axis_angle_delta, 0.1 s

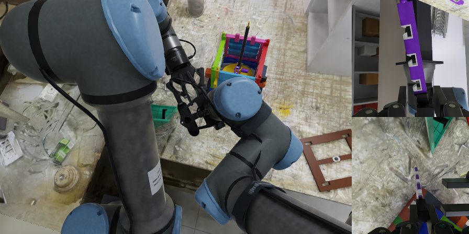R 387 70 243, 31 27 -91, 71 57 41, 11. L 423 109 224, -74 -57 -34, 61 -79 1, 28. Camera 91 7 885, 36 21 -91, 23 -96 -13

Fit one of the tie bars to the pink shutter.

right position: -0.2 -0.9 0.8; rotation: 0.04 0.41 -0.91 2.9; gripper: 0.0
left position: -0.5 -0.5 0.5; rotation: -0.38 -0.78 -0.50 7.8; gripper: 2.8
